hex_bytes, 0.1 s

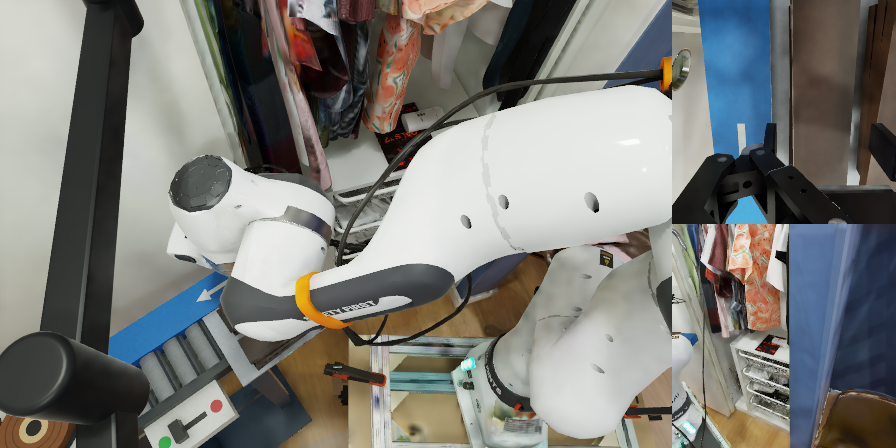R -134 736 258, 2 100 2, 59 1 -81, 68. Camera 968, 0 89 45, 100 0 0

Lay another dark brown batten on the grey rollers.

8338038078008008003BF
